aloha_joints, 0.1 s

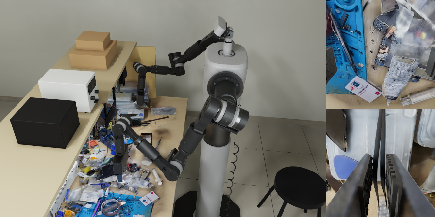R joints -49 72 50 -88 37 103 26, 534 -235 73, 11 3 -99, 22 -98 -1, 12. L joints -111 -90 103 -109 -4 131 -15, 482 439 118, -1 2 -100, 0 -100 -2, 80. Camera 111 1552 1314, 12 -82 -56, -99 -14 0
[-1.945, -1.574, 1.791, -1.902, -0.077, 2.278, -0.254, 1.00, -0.851, 1.249, 0.876, -1.528, 0.646, 1.796, 0.446, 0.15]

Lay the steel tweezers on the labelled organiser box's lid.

[-1.945, -1.574, 1.791, -1.902, -0.077, 2.278, -0.254, 1.00, -0.860, 1.248, 0.876, -1.478, 0.632, 1.760, 0.436, 0.00]
